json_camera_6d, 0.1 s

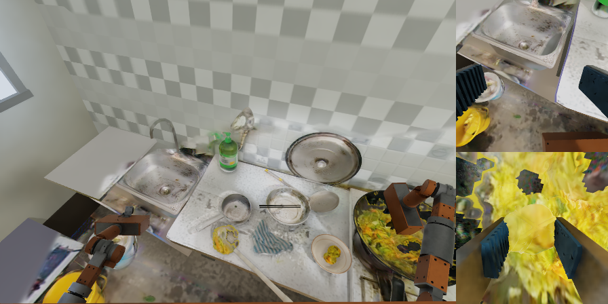R 631 262 855, 20 56 81, -9 83 -55, 38. L -375 261 898, 1 -1 100, 100 1 -1, 88. Base. Camera 1017, 0 -72 -70
{"right": {"position": [0.631, 0.262, 0.855], "rotation": [0.976, -0.036, -0.217, -0.091, 0.830, -0.550], "gripper": 0.038}, "left": {"position": [-0.375, 0.261, 0.898], "rotation": [0.013, -1.000, -0.006, 1.000, 0.013, -0.012], "gripper": 0.088}, "base": [0.000, 0.000, 0.000]}

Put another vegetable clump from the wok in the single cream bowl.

{"right": {"position": [0.566, 0.244, 0.827], "rotation": [0.952, -0.248, -0.178, 0.093, 0.790, -0.606], "gripper": 0.036}, "left": {"position": [-0.375, 0.261, 0.898], "rotation": [0.013, -1.000, -0.006, 1.000, 0.013, -0.013], "gripper": 0.088}, "base": [0.000, 0.000, 0.000]}
